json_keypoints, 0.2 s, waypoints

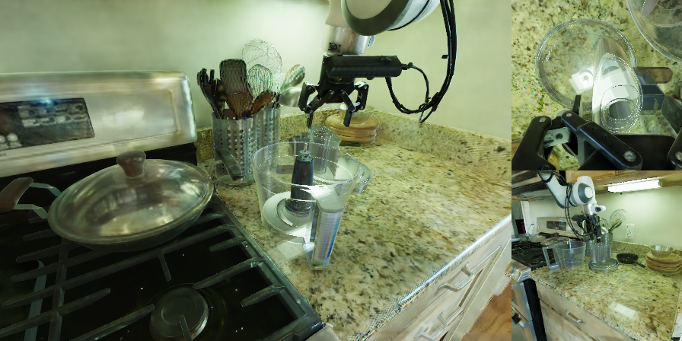R 640 76 163, 16 -7 -99, 38 93 0, 88. Camera 195 503 346, 79 -41 -45, -46 -89 0
{"arm": {"points": [620.6, 83.5, 281.7, 619.1, 25.8, 163.5, 660.0, 125.5, 163.5]}}

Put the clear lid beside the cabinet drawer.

{"arm": {"points": [616.3, 86.6, 241.7, 614.6, 28.1, 123.8, 655.7, 127.8, 123.1]}}
